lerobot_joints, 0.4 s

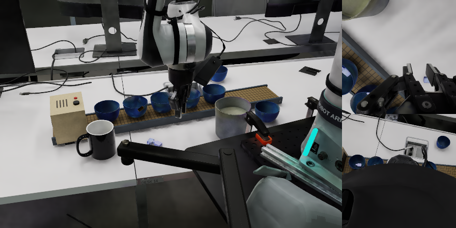R joints 46 37 -13 -136 47 171 -54, 420 184 115, 3 -1 -100, -69 72 -3, 30. Camera -384 528 667, 79 -30 -54, -36 -93 0
{"j1.pos": 46.0, "j2.pos": 37.0, "j3.pos": -13.0, "j4.pos": -136.4, "j5.pos": 47.1, "j6.pos": 171.4, "j7.pos": -54.0, "grip.pos": 34}

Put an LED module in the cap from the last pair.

{"j1.pos": 51.8, "j2.pos": 44.1, "j3.pos": -15.1, "j4.pos": -126.9, "j5.pos": 46.9, "j6.pos": 166.2, "j7.pos": -41.4, "grip.pos": 34}
